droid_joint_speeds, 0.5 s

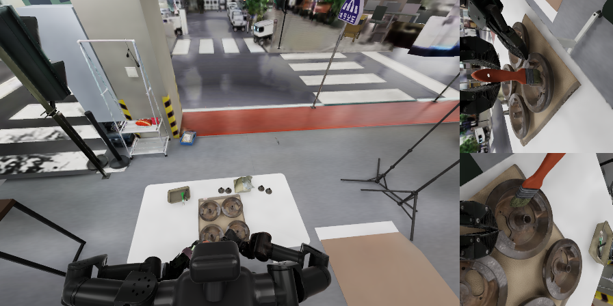R joints -23 -54 64 -130 -54 37 -24, 320 -18 52, 46 55 -70, 77 -64 0, 0. L joints -74 81 -128 -153 -122 -10 -43, 270 90 156, 63 -49 -61, 63 78 2, 22. Camera -67 -39 1278, 69 -4 -73, -5 -100 0

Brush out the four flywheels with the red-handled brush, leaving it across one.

[0.00, 0.00, 0.00, 0.00, 0.00, 0.00, 0.00, 1.00, -0.10, -0.32, 0.36, 0.26, 0.48, -0.06, 0.03, 1.00]
